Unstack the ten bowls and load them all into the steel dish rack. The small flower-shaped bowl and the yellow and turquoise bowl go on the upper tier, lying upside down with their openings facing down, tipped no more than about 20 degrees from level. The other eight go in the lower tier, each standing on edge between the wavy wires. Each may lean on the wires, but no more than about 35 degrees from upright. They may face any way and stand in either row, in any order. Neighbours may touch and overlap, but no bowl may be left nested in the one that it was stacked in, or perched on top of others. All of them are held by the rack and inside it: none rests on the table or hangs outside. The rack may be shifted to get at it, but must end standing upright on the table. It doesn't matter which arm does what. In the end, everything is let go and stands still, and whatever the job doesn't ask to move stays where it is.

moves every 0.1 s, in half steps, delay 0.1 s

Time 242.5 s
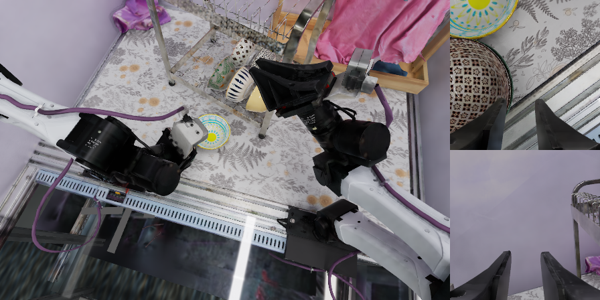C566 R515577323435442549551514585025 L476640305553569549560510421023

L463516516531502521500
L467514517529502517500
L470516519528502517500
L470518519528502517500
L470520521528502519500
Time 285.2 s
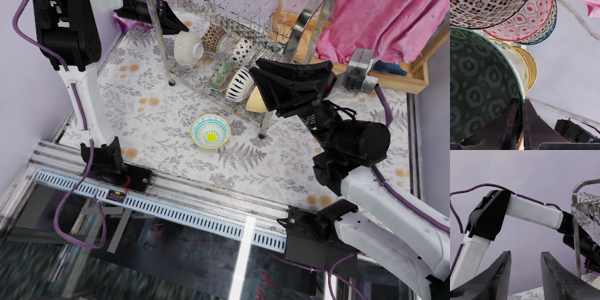C566 R515577323435442549551514585025 L471635411593537508535408516003

L518458466502516470496
L518450468505516472497
L518450468505516472497
L518456466502516470496
L518456466500516471497
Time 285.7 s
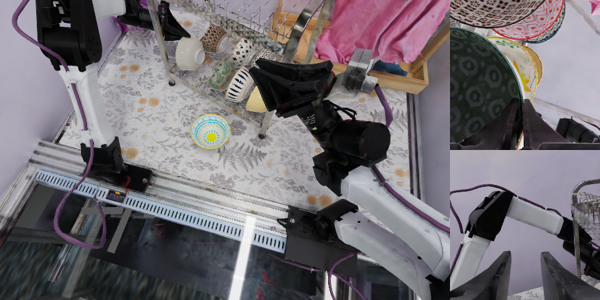C566 R515577323435442549551514585025 L472638409593536507535408517003

L516454469501514473496
L516454469501514473496
L514454469499514473496
L514454469499516473496
L515454471499516473496
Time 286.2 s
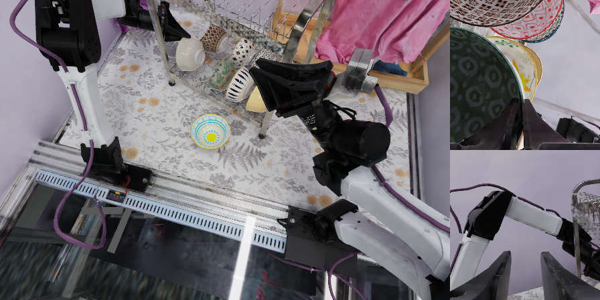C566 R515577323435442549551514585025 L472638409593535507534407517003

L515454471499516473496
L513456472499514475496
L510460476500512477496
L509464479501512481496
L506468486502510485496
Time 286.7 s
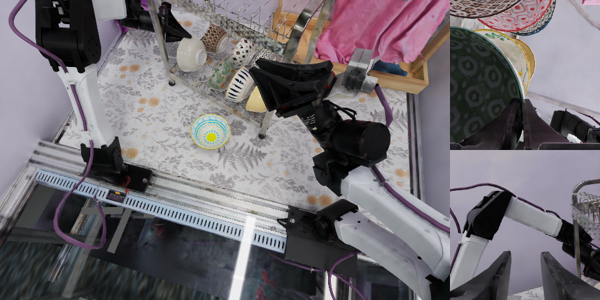C566 R515577323435442549551514585025 L474636407595530504529406517003

L502474491503506489496
L497480497502504493496
L496486501
L496494501
L495498505
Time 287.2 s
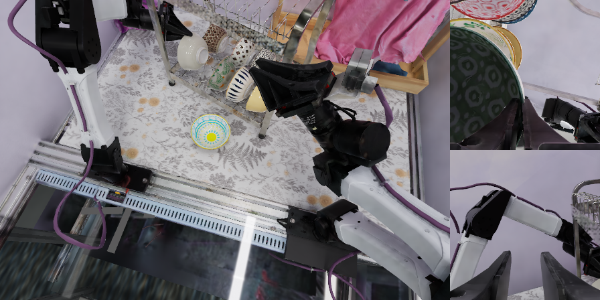C566 R515577323435442549551514585025 L475633405597524500524404516003

L495500505
L498500507
L499502504
L499506504
L499506502
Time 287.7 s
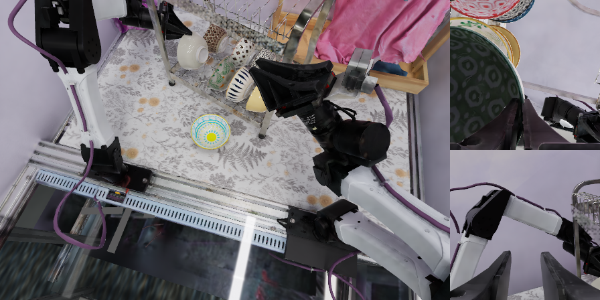C566 R515577323435442549551514585025 L475632405597524500524404515003

L499506502
L499508502
L499508502
L502516506496496501496
L503524510494494502496
L505524509494496502496
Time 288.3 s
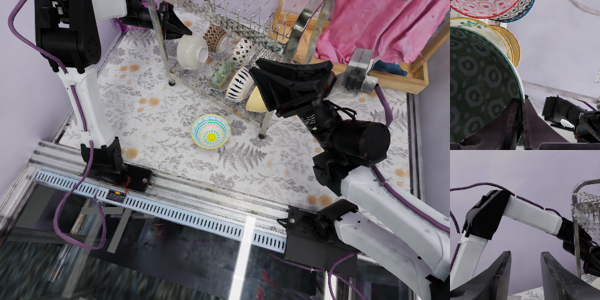C566 R515577323435442549551514585025 L475631405597524500523404514003

L501532504492496502496
L498540501490496503496
L496546499488496501496
L496550499486496502496
L496552499486496502496
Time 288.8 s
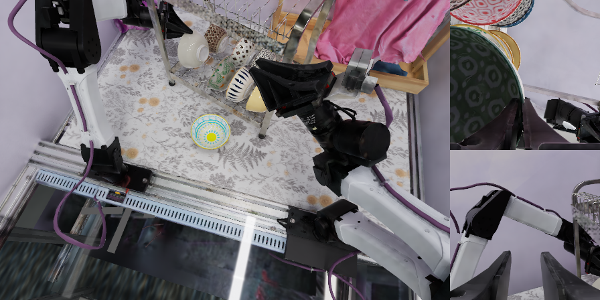C566 R515577323435442549551514585025 L475632406597523501523403513003

L494552500486496502496
L494550500486496502496
L495546497486496502496
L495542497486496502496
L497538497486498504496
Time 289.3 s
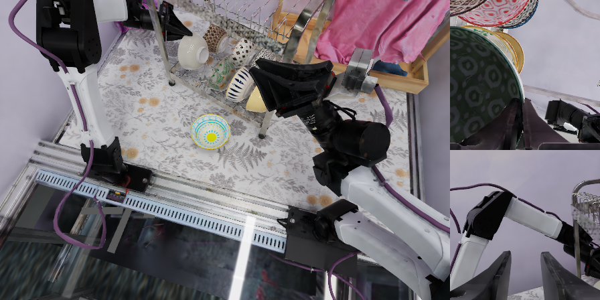C566 R515577323435442549551514585025 L475634406597523502523403513003

L497536497486498504496
L498536499488498503496
L498532499490498503496
L498524499492498502496
L498514499
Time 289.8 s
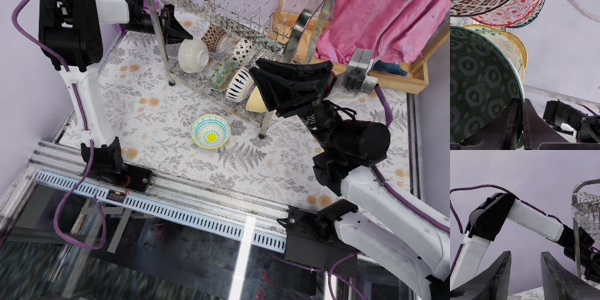C566 R515577323435442549551514585025 L474637406597523501523404518003

L498506501
hold
hold
hold
L496508501501500502496
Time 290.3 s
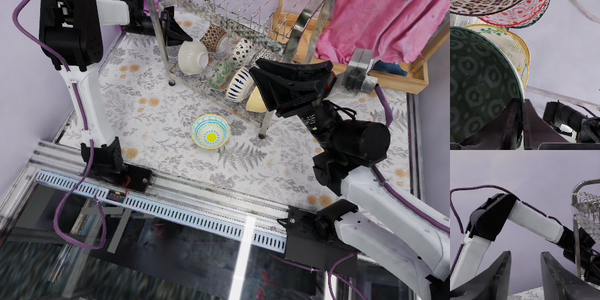C566 R515577323435442549551514585025 L474639406597524501523405519003

L493516504502500506496
L495514504504500507496
L499510504507500511496
L504500505510502508496
L504500505508502508496
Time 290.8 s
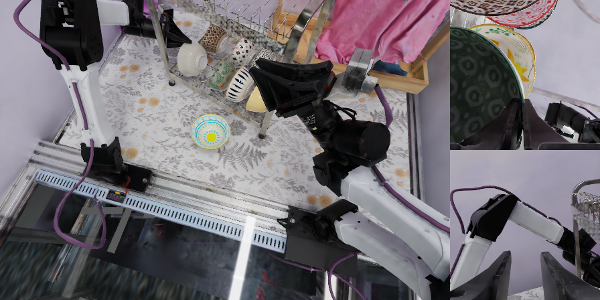C566 R515577323435442549551514585025 L473641406597526501525405520003

L504500505508500506496
L504500505505500505496
L504500505505500505520
L504500505505500505521
L501498504505500503518
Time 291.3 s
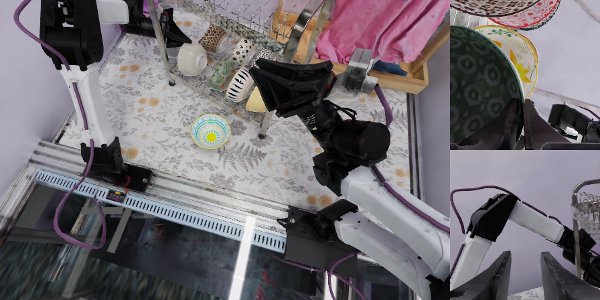C566 R515577323435442549551514585025 L473641406596527502527405519013

L501498504
hold
hold
hold
L494500500500502500500
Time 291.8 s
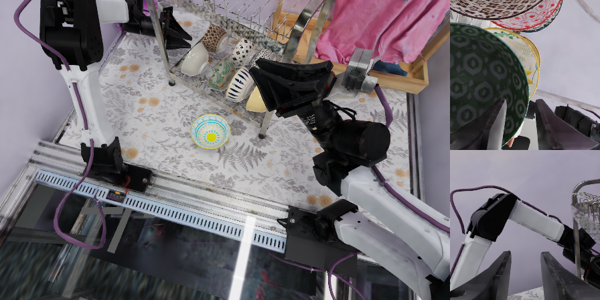C566 R515577323435442549551514585025 L473641406596529502528405517023

L485500498496502499500
L479498506
L477502508496500499500
L476504511
L477504508
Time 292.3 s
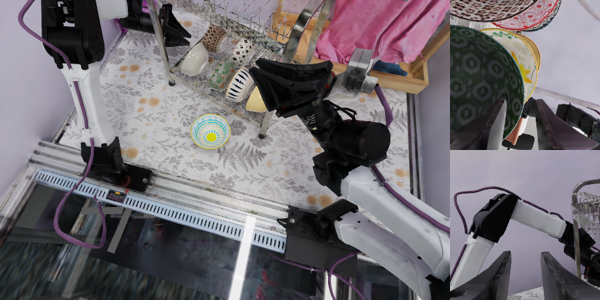C566 R515577323435442549551514585025 L472639408596529501529405515023

L480500510
L482500509497498497500
L482500509
L485502504496498495500
L488500503495500495500
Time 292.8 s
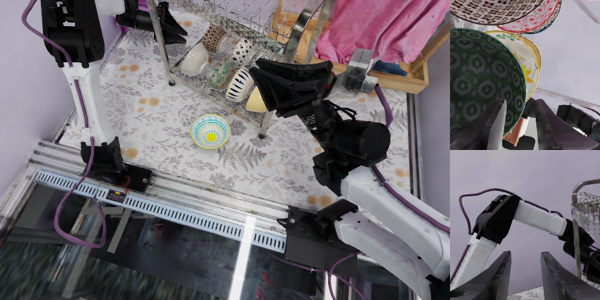C566 R515577323435442549551514585025 L469639410595530502529406515023

L492502500495500495500
L494500500495500495500
L495500497495500495500
L493500498496500495500
L495500497
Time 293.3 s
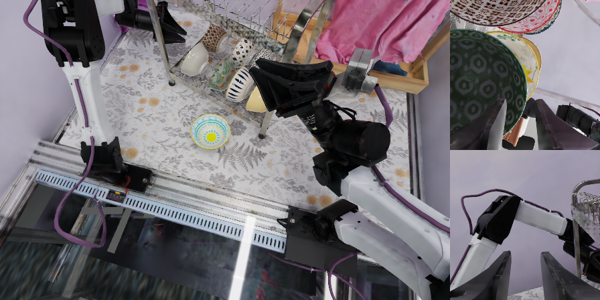C566 R515577323435442549551514585025 L468639411595530502529406515023

L496500499
hold
hold
hold
hold
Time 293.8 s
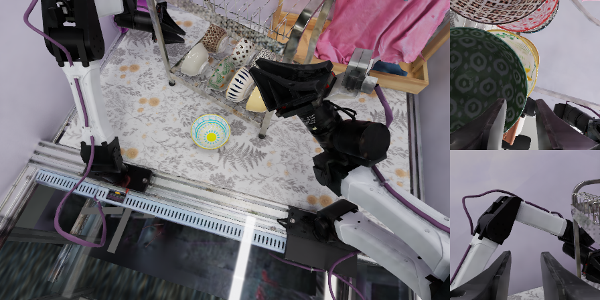C566 R515577323435442549551514585025 L468639411596528502528405517023

hold
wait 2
L471504500508500508500
L440508502516500514500
L438508502519498516500
L423516498520494519500
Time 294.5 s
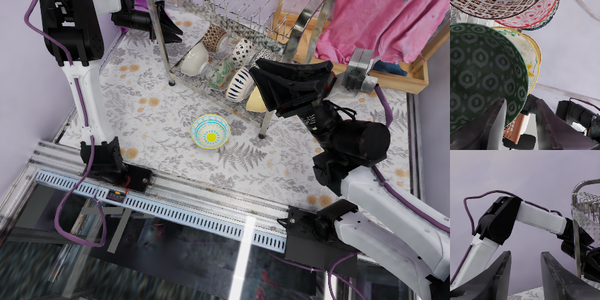C566 R515577323435442549551514585025 L464639411596529503528405512023

L420524489519492524500
L411524487522492527500
L432518485519494526500
L427508474519492526500
L428500464522492529500
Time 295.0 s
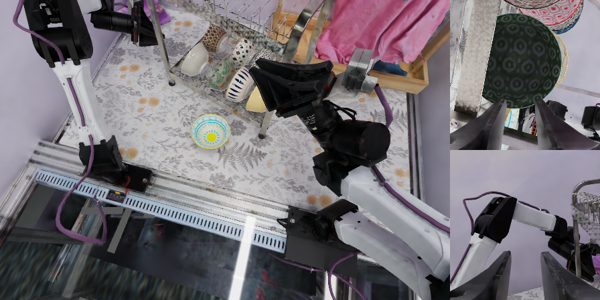C566 R515577323435442549551514585025 L448644412593535512535406505023

L418490456527490530500
L435484466526492528500
L445486451527494530500
L461494432528496534500
L474500426525498532500
